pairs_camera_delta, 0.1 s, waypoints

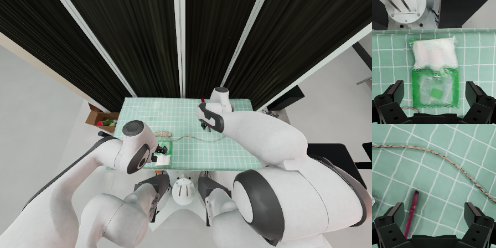R 172 21 805, -2 60 80, -92 31 -26, 72. L -176 171 646, 0 48 87, -100 -5 3, 75. Camera 860, 1 -35 -94

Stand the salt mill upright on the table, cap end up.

R: position x=+39 y=-32 z=+10 rotation rx=-3.6 ry=+6.8 rz=+8.6 | L: position x=+9 y=-4 z=-19 rotation rx=+1.4 ry=+6.9 rz=+12.9 grip=-1
